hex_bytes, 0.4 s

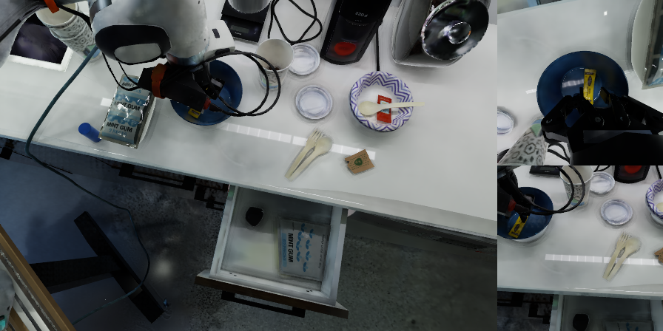R -123 690 349, -4 100 -1, -92 -3 39, 42. Camera 732, 0 97 24, 100 0 0

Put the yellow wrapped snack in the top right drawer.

7FF7F48C18037EE7FD80F
